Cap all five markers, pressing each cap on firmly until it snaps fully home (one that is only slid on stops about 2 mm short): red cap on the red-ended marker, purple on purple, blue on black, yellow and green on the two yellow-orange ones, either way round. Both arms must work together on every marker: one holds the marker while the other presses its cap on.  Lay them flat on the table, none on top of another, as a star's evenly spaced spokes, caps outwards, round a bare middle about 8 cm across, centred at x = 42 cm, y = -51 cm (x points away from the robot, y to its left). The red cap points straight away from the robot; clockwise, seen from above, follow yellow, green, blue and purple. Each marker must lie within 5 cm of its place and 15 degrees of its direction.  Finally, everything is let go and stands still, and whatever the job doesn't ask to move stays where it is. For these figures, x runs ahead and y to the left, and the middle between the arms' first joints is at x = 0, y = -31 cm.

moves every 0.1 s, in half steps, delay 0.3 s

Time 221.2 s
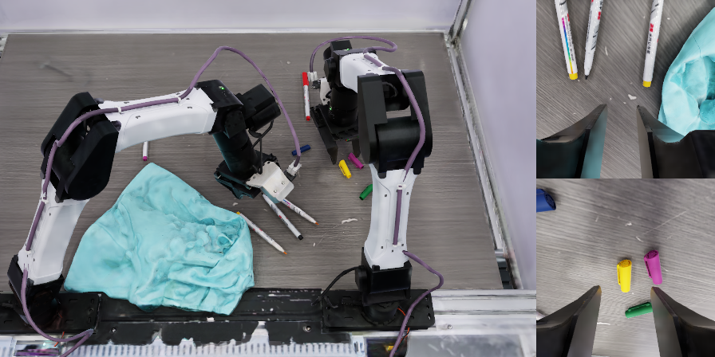C556 R536759440500600508595498532048 L485753412530593479434504425029

R494530492490502500480
R495542486484502499485
R497546485484502499500
R496534488487502499500
R497524492492502499500
R497516495
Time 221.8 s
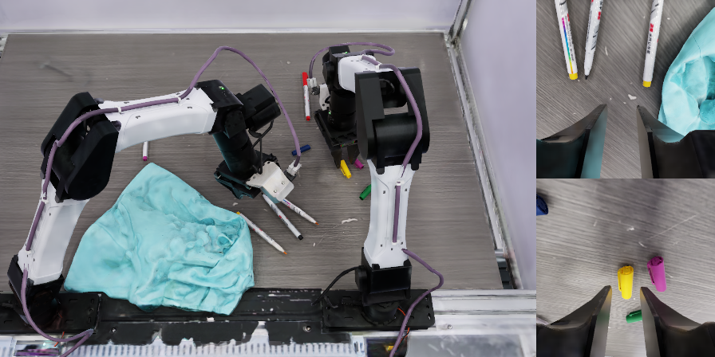C556 R536765438501600502595499532028 L485753412530593479434504425029

R497514495494502499500
R498516494
R497518492494502499500
R497518492494502499489
R497518492496502501489
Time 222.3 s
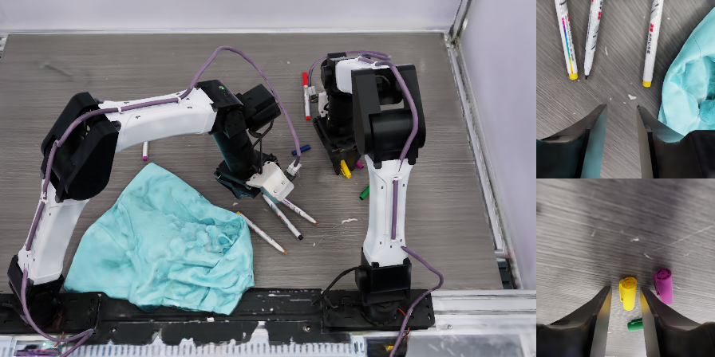C556 R536767437501600498595500532028 L485753412530593479434504425029

R497518492496502501491
R496518491
R496518491
R496518491
R496518491496502501482
